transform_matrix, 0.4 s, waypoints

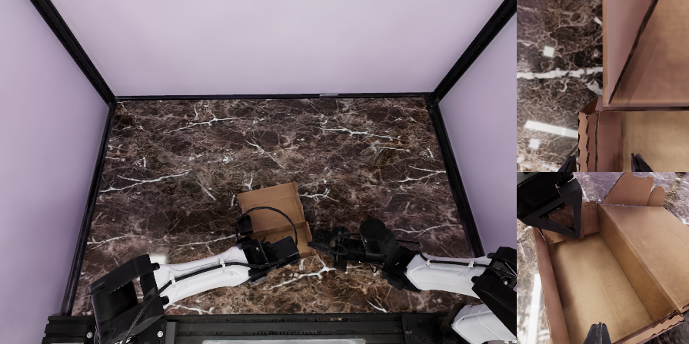R 212 -83 62, 22 86 -46, 97 -24 1, 2. L 196 84 34, 33 8 -94, 22 -97 -1, 37. Camera 40 58 908, 42 0 -91, -1 -100 -1
right matrix: 0.106 0.970 0.217 0.212 0.451 -0.242 0.859 -0.083 0.886 0.007 -0.464 0.062; gripper: 0.002
left matrix: 0.918 0.225 0.327 0.196 0.209 -0.974 0.085 0.084 0.338 -0.009 -0.941 0.034; gripper: 0.037

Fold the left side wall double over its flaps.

right matrix: 0.123 0.970 0.208 0.210 0.468 -0.242 0.850 -0.084 0.875 -0.007 -0.484 0.059; gripper: 0.001
left matrix: 0.923 0.205 0.324 0.199 0.189 -0.979 0.080 0.088 0.334 -0.012 -0.943 0.027; gripper: 0.004
